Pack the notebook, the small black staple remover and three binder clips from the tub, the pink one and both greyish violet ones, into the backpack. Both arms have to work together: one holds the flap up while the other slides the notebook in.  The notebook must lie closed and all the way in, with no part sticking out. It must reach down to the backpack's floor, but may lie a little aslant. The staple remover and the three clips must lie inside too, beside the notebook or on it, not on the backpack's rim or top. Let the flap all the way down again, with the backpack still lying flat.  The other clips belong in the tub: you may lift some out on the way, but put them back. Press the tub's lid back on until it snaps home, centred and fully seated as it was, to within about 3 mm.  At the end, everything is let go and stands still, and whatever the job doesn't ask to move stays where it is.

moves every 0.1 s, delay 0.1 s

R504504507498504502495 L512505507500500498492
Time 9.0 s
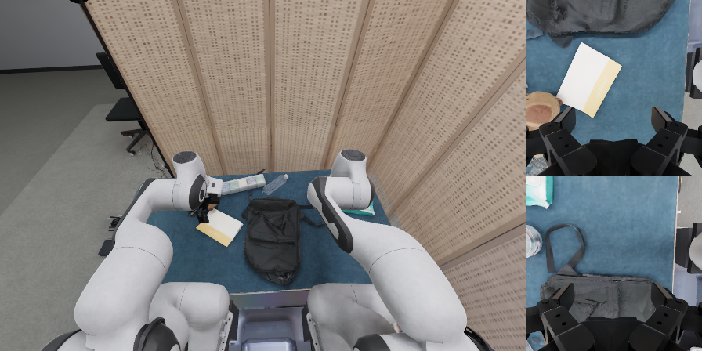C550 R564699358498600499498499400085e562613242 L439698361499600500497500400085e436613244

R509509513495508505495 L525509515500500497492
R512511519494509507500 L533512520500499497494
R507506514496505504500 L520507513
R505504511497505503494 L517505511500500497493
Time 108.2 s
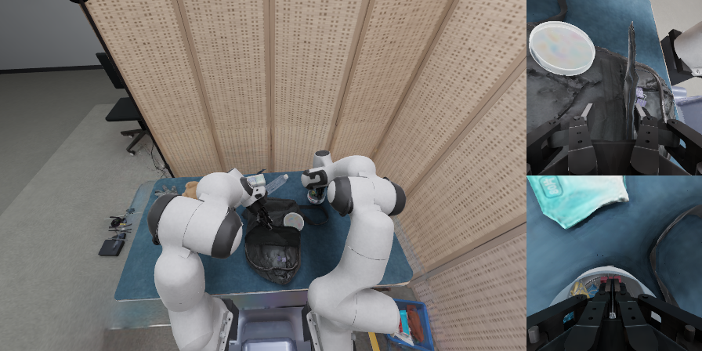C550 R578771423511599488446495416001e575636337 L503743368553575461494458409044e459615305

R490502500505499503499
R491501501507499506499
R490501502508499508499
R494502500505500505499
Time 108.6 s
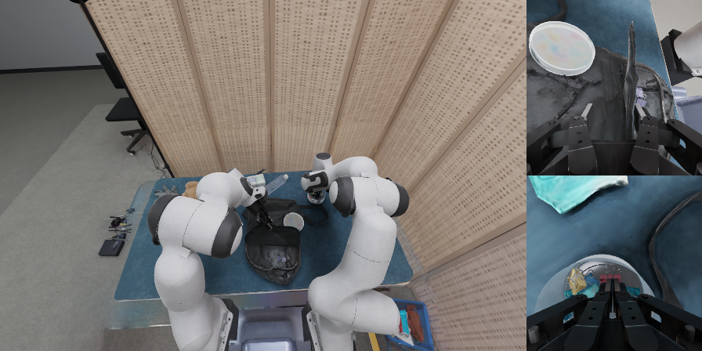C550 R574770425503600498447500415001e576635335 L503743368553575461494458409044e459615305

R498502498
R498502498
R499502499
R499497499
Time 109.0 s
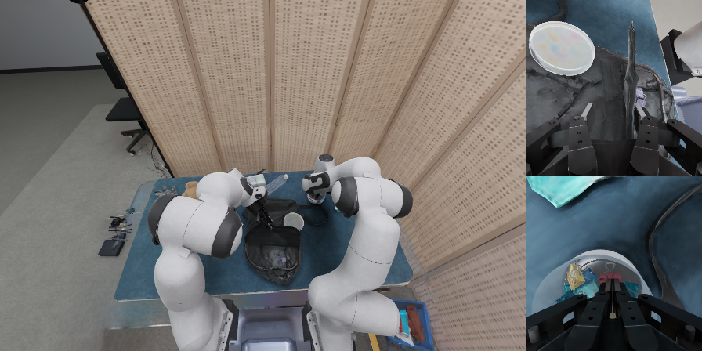C550 R574770424502600499447500415001e577633334 L503743368553575461494458409044e459615305

R499492499499499501499
R500488499499492501499
R501486500498485502499
R501491500498483502499
R500495501498483502499
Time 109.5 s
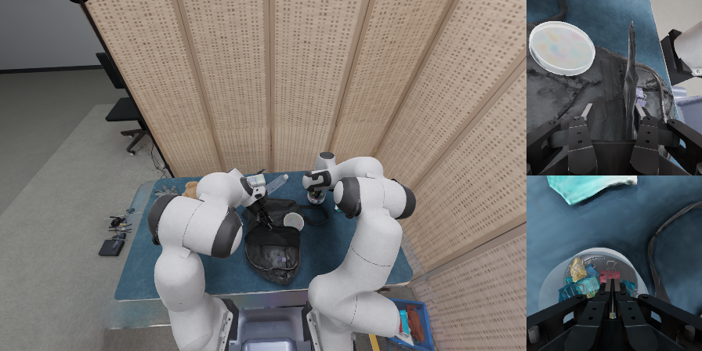C550 R574766424501600497464497407001e578633333 L503743368553575461494458409044e459615305

R499498502498483502514
R500499502498482502500
R501499503499483502500
R501499502499483502493
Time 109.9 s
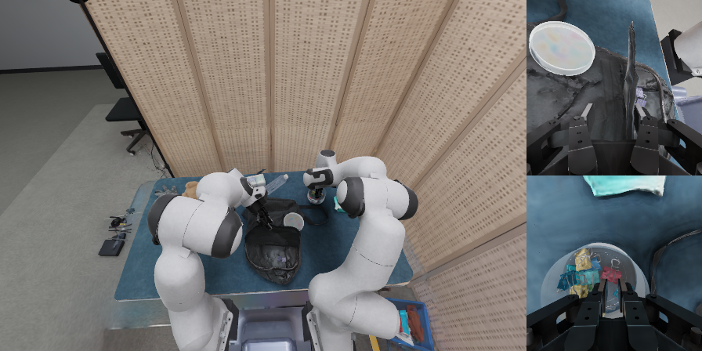C550 R574766425500600495490495401015e580634333 L503743368553575461494458409044e459615305

R500498502498483501494
R500498502498483501500
R500499502498483502505
R500500502498483502500
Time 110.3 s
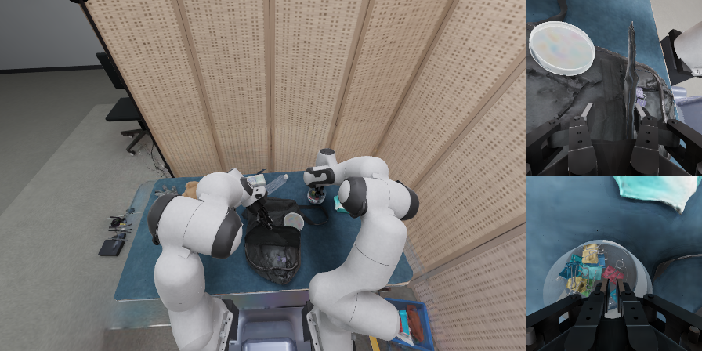C550 R574766425500600492516492402010e582635333 L503743368553575461494458409044e459615305

R501499503498483502500
R500498503498483502500
R501498502498483502500
R501499502499483502500
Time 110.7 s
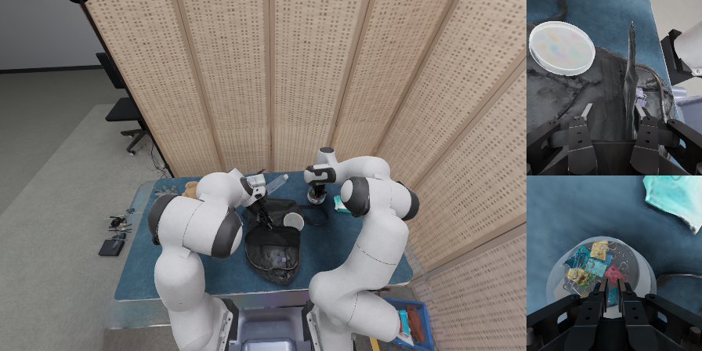C550 R574766426500599489541490410012e584637334 L503743368553575461494458409044e459615305

R500500502499483502507
R500499502498482501507
R501499502498483501506
R501499503498483502500
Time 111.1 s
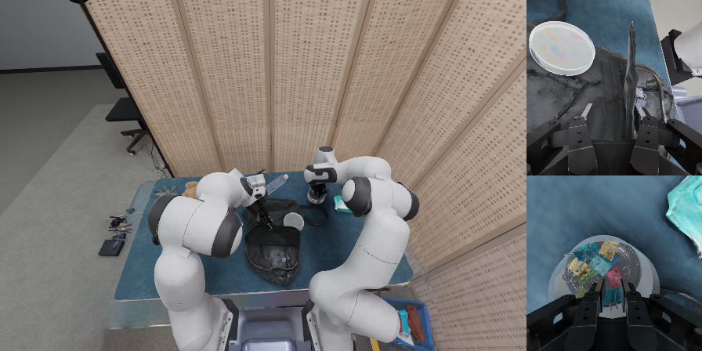C550 R574766426501599487564489424019e585638335 L503743368553575461494458409044e459615305

R501499502498483502500
R501499502498483502500
R500501502499483502505
R501503501499484502505
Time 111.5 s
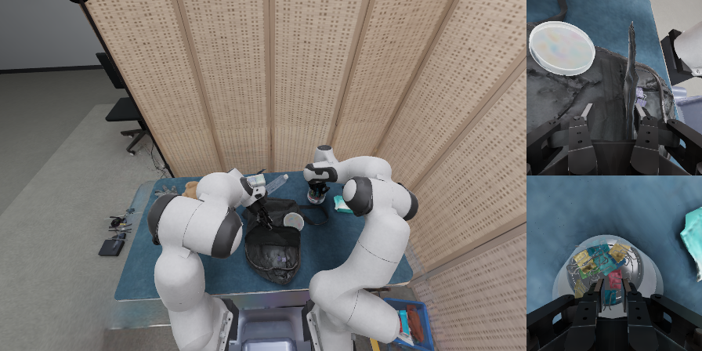C550 R574766427502599485582489444022e586640336 L503743368553575461494458409044e459615305

R501505500499492501500
R501505500
R500505500
R500505500
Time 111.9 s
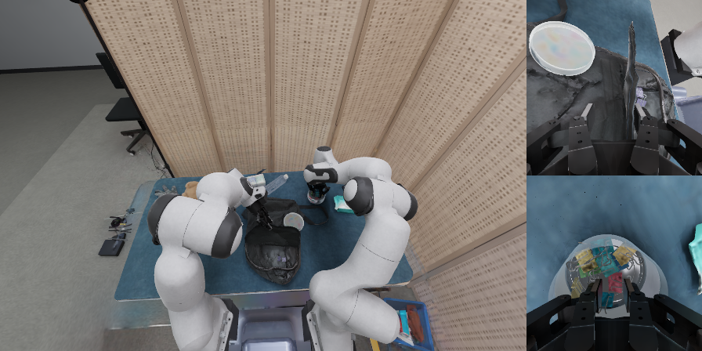C550 R574769426503599484586489450025e587642337 L503743368553575461494458409044e459615305

R501503501
hold
R500499502
R500499501
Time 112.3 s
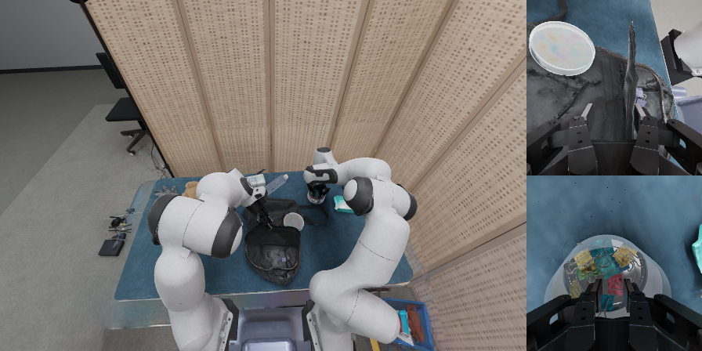C550 R574770426503599484586489450025e587643338 L503743368553575461494458409044e459615305

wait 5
R500502498498498499500
R500504496496496498500
R500505497496497499500
R500505500
R502505499
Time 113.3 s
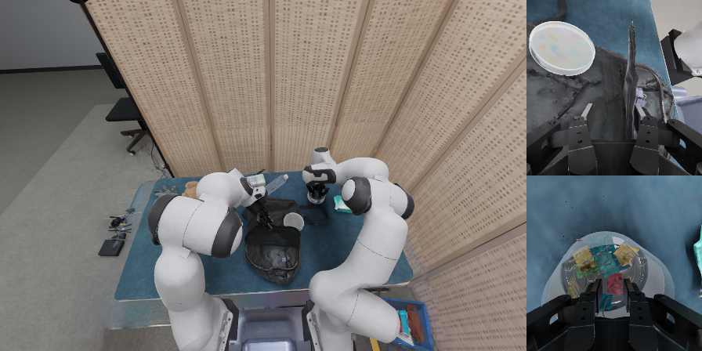C550 R574771425505598480587486453025e587644339 L503743368553575461494458409044e459615305

R500505499
R499503500
R499502500
R499502500
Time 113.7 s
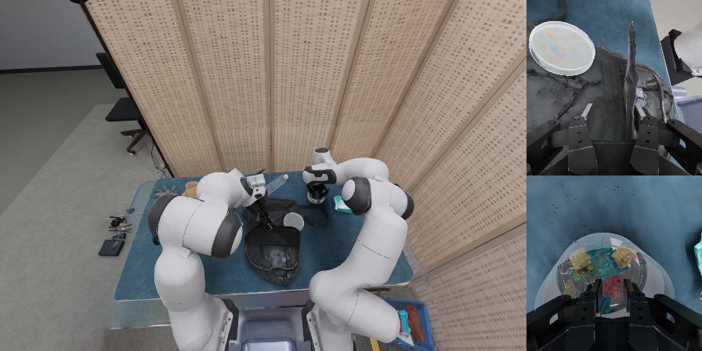C550 R575772425505598480587486453025e587644339 L503743368553575461494458409044e459615305

R499502500
R499502500
R499502500
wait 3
R500501500
hold
R500500500500500500475
R500500500500500500475
R501501499500501500479
R501501498500501500485
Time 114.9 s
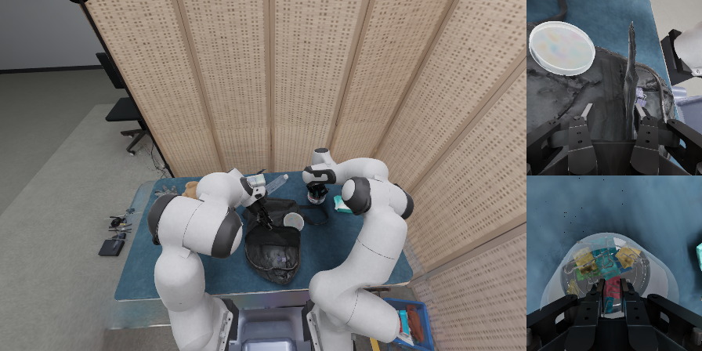C550 R574772425505598480587486453016e587644339 L503743368553575461494458409044e459615305

R501501498500500500484
R501501498500500500484
R501501499
R501501499
R501501499
R501501498
R501490501
R500479503
R500466504
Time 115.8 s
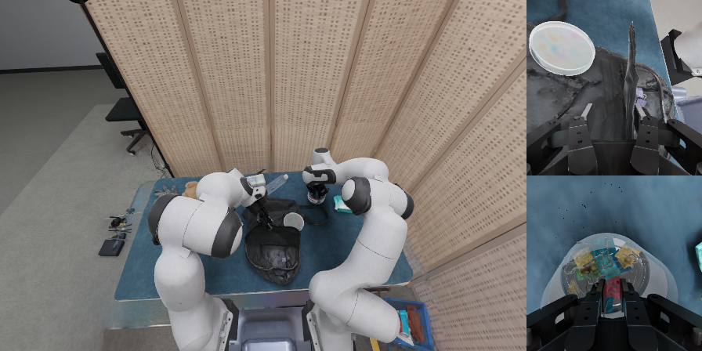C550 R574767427505598481587486453016e586642338 L503743368553575461494458409044e459615305

R499461504
R499459503
R500458502
R500473500
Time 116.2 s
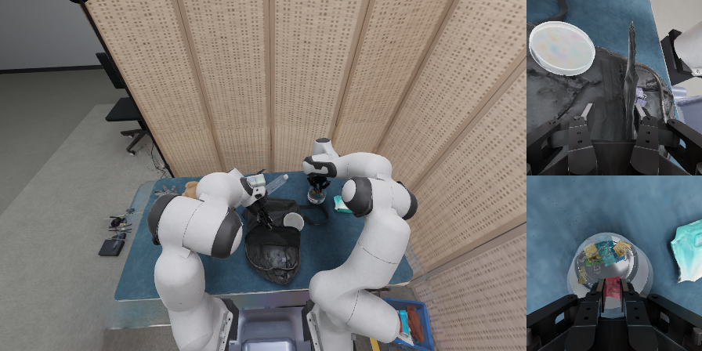C550 R574753428505598481587486453016e584638335 L503743368553575461494458409044e459615305

R500491499
R500504498
hold
R501495500
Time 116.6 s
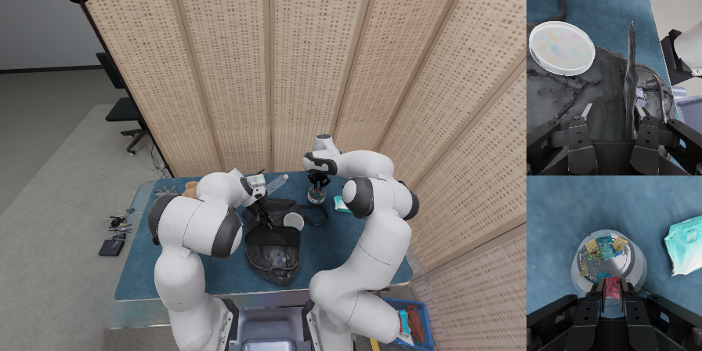C550 R574752428505598481587487453016e584636334 L503743368553575461494458409044e459615305

R500496500
hold
hold
hold
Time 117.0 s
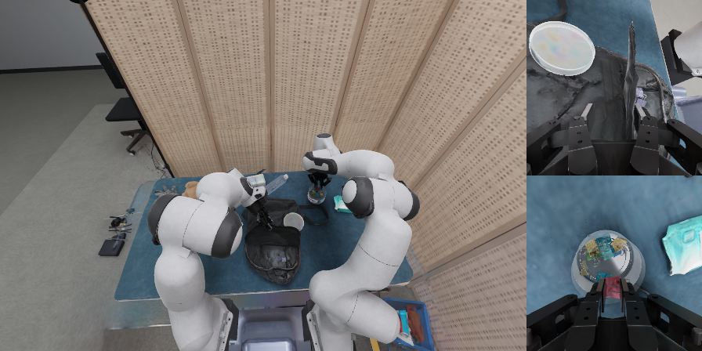C550 R574751428505598480587486453016e583634332 L503743368553575461494458409044e459615305

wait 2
R494496486500505500490
R489493473501511499490
R488491467502511498490
R488492468502511498490
R488493469502512499490
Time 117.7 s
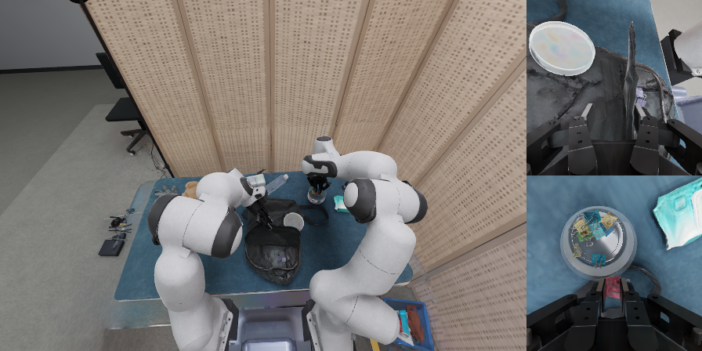C550 R570747416504598481578485439016e581626325 L503743368553575461494458409044e459615305

R489493471502511499490
R489492470502511499490
R488492469502512499490
R489493470502511499490
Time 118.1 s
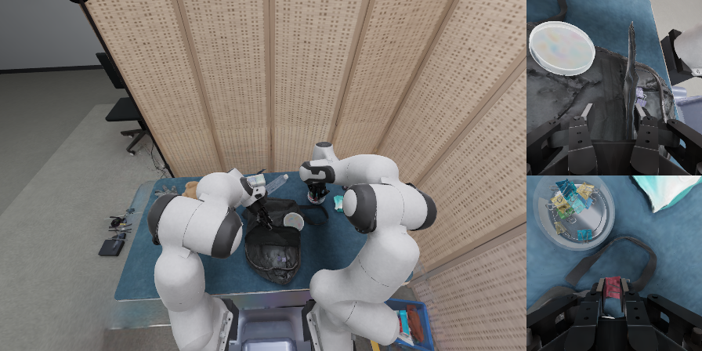C550 R565744404502598482566486426016e575618314 L503743368553575461494458409044e459615305

R489492469502511499490
R487492469502512499490
R489493470502511499490
R489493470502512498490
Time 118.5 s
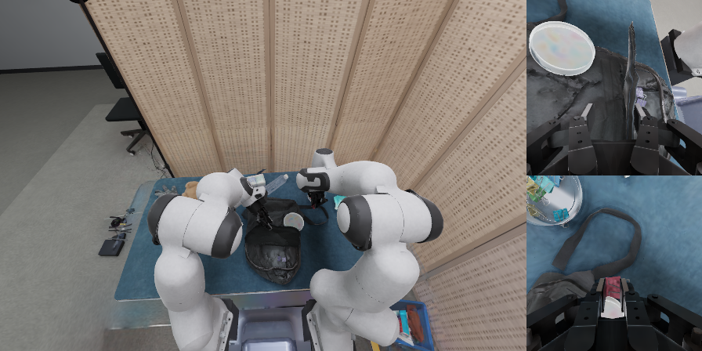C550 R561741391500599484552486416016e567612302 L503743368553575461494458409044e459615305

R488493470502513499490
R489493470502511499490
R488492470503511498490
R488492469502512498490
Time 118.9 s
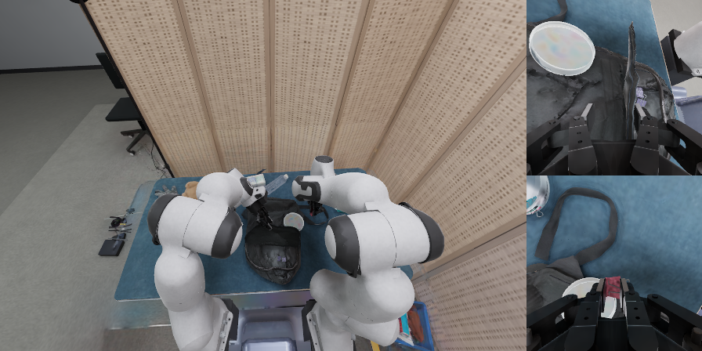C550 R556737378500599486536487407016e557608288 L503743368553575461494458409044e459615305

R489492470502511499490
R488492470502511499490
R488492470502512499490
R487493469502511499490
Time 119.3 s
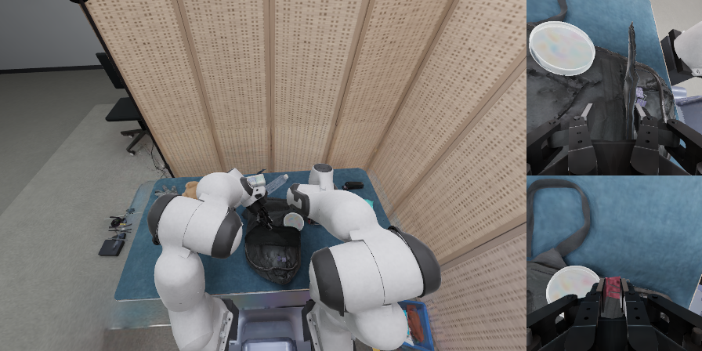C550 R552734366499599489519489402016e547608272 L503743368553575461494458409044e459615305

R484494471502509499490
R480496472501508499490
R477497472501508499490
R487498483501505499490
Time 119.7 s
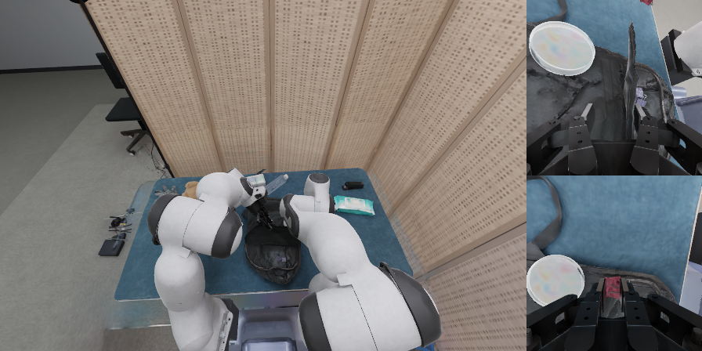C550 R543732352499600491505491401016e541612256 L503743368553575461494458409044e459615305

R485500487501503500490
R478502486
R469502480501502499490
R482501486
